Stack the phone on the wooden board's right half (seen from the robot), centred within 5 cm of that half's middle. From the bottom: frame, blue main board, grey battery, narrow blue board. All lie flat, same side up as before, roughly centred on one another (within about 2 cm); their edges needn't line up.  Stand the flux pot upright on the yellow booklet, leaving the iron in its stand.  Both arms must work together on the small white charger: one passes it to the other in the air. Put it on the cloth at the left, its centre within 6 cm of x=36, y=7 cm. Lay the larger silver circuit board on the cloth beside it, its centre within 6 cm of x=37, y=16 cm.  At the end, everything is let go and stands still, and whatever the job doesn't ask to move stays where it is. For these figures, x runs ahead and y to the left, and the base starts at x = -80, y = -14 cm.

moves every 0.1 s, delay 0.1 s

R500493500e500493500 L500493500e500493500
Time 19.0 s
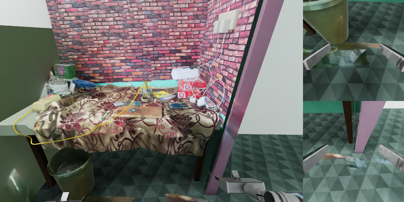C524 R600677386501566576600501498092e603638257 L401693370499568573600500502092e397640242 E500524

R501488500e499486500 L499487499e500486499
R501484500e499482500 L499484499e500482499
R501483500e500482500 L499484499e500482499
R501483500e500482500 L499483499e500482499
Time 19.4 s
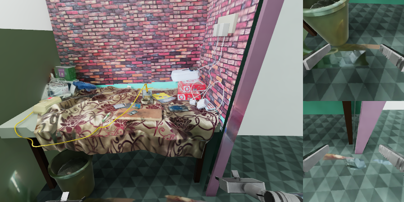C525 R601673384500565576600501499092e605635255 L402690367499568574600500502092e399638239 E500524

R501483499e500483500 L499483499e499482499
R500483499e500483500 L499484499e499482499
R500483500e499482500 L499484499e500482499
R501483500e499482500 L500483499e500482499
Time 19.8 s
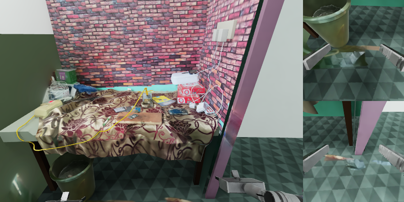C525 R600673384501565576600501497092e602635255 L401690369500568574600500501092e396638241 E500524

R501483500e500482500 L500483499e500482500
R500483500e500483500 L499484499e500483499
R500483500e500483500 L499483499e500483500
R501484499e500482499 L499483499e500482500
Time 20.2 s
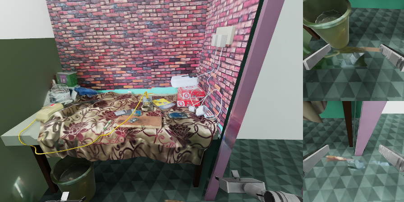C525 R600676383500566576600501499092e604638255 L400692366498568574600500503092e398640238 E500524

R501483499e499482499 L499483499e500482500
R501483500e499482500 L499483499e500482500
R501483500e500482500 L499484499e499482500
R501483500e500482500 L499484499e499482500
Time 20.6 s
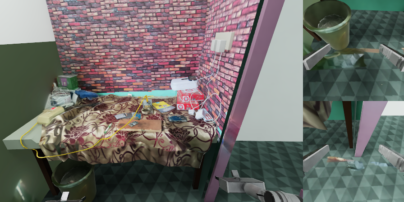C525 R598673385501565576600501498092e600635256 L398689371499568574600500501092e394638242 E500524

R500484500e499483500 L499483499e500482500
R500483500e499483500 L499483499e500482500
R501483500e500482500 L499484499e500482500
R501483499e500482499 L499484499e500482500
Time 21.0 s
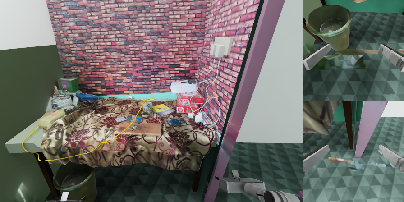C524 R600673386500565576600501499092e604635257 L401690369499568574600500502092e398638241 E500524

R500483499e500482499 L500483499e500482500
R500483500e500483500 L499483499e500482500
R501483500e499483500 L499483499e500483500
R501484500e499483500 L499484499e500482500
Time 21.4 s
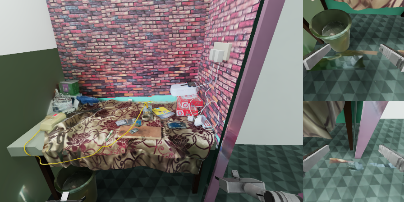C524 R600673386500565576600501498092e603635257 L400689370499568574600500502092e397637242 E500524

R501484500e500482500 L500484499e500482500
R500483500e500482500 L500483499e500482500
R501483499e500482500 L499483500e499482500
R501483499e500482499 L499483499e499482500
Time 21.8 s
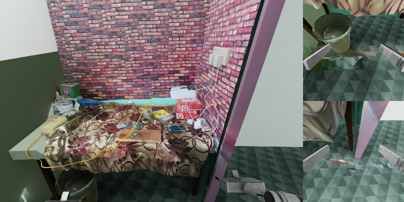C525 R601674385499565576600501500092e606636256 L402690366498568574600500503092e400638238 E500524

R500483500e499482500 L499484499e500482499
R501483500e499482500 L499484499e500482500
R501483500e500483500 L499483499e500483499
R500484500e500483500 L499483499e500483500
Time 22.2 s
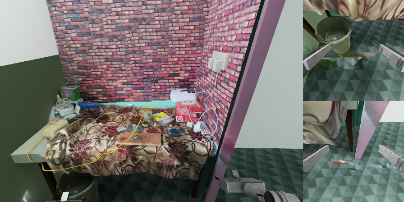C526 R599678385500565576600501499092e604640256 L400694367498568574600500503092e398642238 E500524

R500484500e499482500 L500483499e500482500
R501483499e499482499 L499484499e500482500
R501482500e500482499 L499484499e500482500
R501483500e500482500 L499483499e500482500
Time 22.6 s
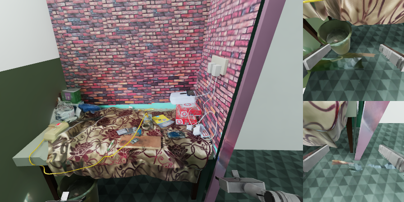C525 R601677386499565576600501500092e605639258 L401693368498568574600500503092e400642239 E500524

R501483500e500482500 L499483499e499482500
R500487500e500487500 L499488499e499486500
R500494500e499494500 L499495499e500494500
R501500499e499497499 Le501497500
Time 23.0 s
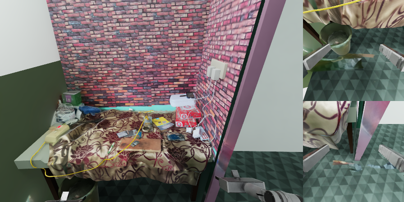C524 R598679384499566576600501500092e603641256 L399695366498568574600500503092e397644237 E500524

Re500497499 Le500497500
Re500497499 Le500497500
Re499497500 Le500497500
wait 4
R497499500e498499501
R488496500498498500500e494499505
R476492500497495500500e488498510
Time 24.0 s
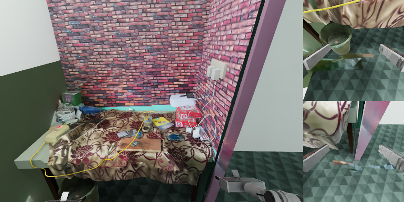C524 R595678384498567574600501502092e600641258 L399695366498568573600500503092e397644237 E500524

R465486500496493499500e482498513
R457483497494492499500e477496517
R450477495494490499500e473494519
R447473491494489498500e470492520
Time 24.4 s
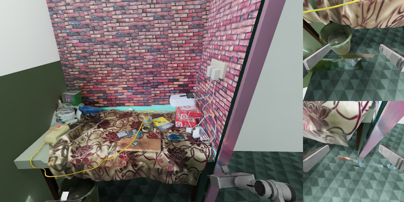C524 R579672382491572568599500513092e592640263 L399695366498568573600500503092e397644237 E500524

R446468486493489498500e468490521
R445464482493488498500e466487522
R447463477493487497500e465485520
R450461473494487497500e465483519
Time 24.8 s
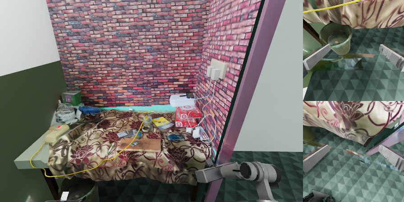C524 R556658374483580558595498531092e578635272 L399695366498568573600500503092e397644237 E500524

R454460469494488498500e466482516
R459462467494489498500e468481515
R463463466494489498500e470480513
R470468467495490499500e473482509
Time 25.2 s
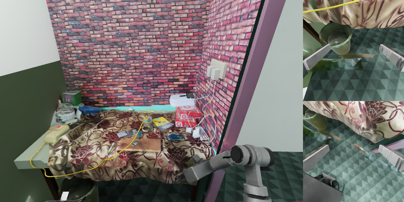C524 R538642360477586546588498548092e565627278 L399695366498568573600500503092e397644237 E500524

R476473469496492499500e477484506
R480478472496493499500e482487504
R486484480497495500500e487490503
R492490488e493494501
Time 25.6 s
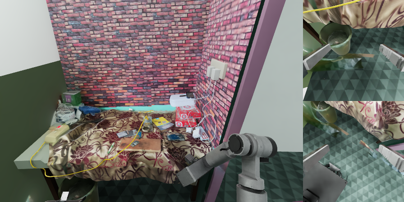C524 R530632348473588539582500557092e557622280 L399695366498568573600500503092e397644237 E500524

R497496496e498498500
hold
hold
hold
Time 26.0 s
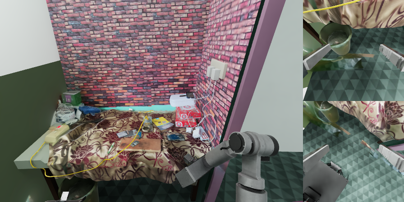C524 R529631347473588539582500557092e556621281 L399695366498568573600500503092e396644237 E500524

hold
L505494497499502501500
L510489494498505501500
L517479490496510502500
L523471485494513503500
L531462480492517504500
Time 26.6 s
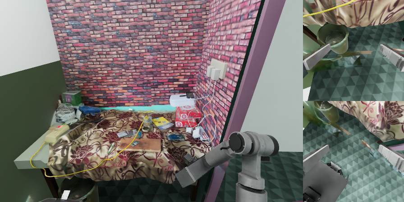C524 R529631347473588539582500557092e556621281 L406687361505572569599502490092e390643240 E500524

L536455477491521505500
L538452476490522505500
L538451476490522505500
L538450476491523505500
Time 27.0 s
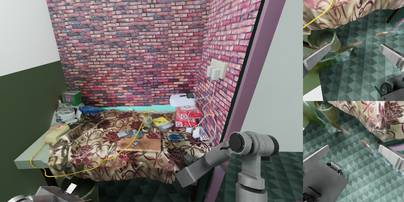C524 R529631347473588539582500557092e556621281 L425665349521584550589505454092e383637258 E500524

L537451477491522506500
L538450477491522505500
L539450478491522505500
L532457481493519504500
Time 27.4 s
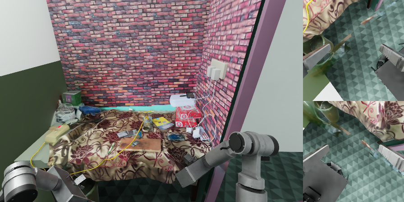C524 R529631347473588539582500557092e556621281 L440646338527592530568503427092e388628281 E500524

L527464485494515503500
L519476489496510502500
L512483494498507501500
L505492497499503501500
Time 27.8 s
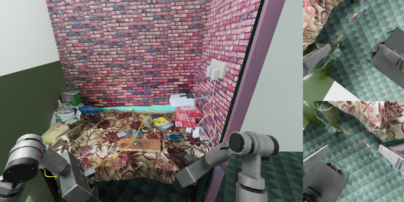C524 R529631347473588539582500557092e556621281 L447637334528594520558501419092e394621293 E500524

L502497499
hold
hold
hold
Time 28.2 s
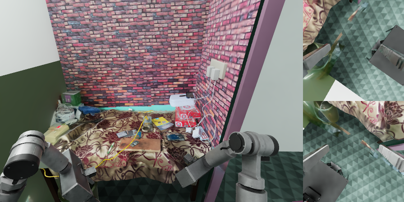C524 R529631347473588539582500557092e556621281 L447636334528594520558501418092e395619294 E502530

E534636
E534636
E513590
E501526
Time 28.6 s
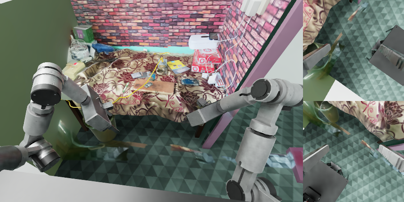C547 R542624341478588542588500547092e561614272 L460629337530594517548501412092e403613304 E507548

hold
hold
B504501500
B509503498
B514504497
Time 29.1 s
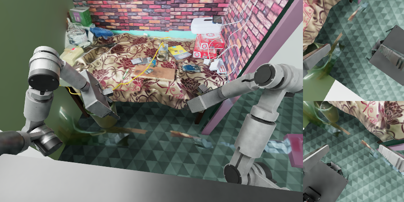C552 R543623341478588542589500547092e561613273 L460628338530594517547501412092e403611305 E507552

B517505497
B518506497
B518506496
B517506496
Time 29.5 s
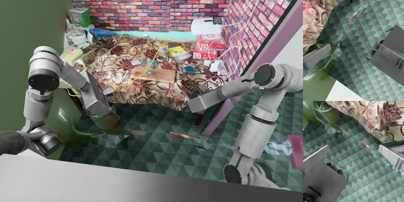C552 R540621342478588542588500547092e558611273 L457626338530594517547501412092e400609305 E507552

B517506496
B517505496
B518505496
B518505496
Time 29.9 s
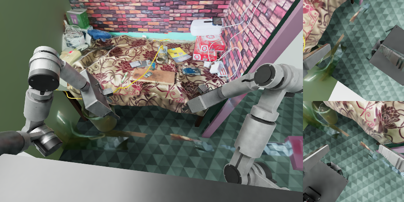C552 R543622342478588542589500545092e560611273 L460627340530594516546501411092e403610308 E507552

B518506496
B518506496
B517506496
B517506496
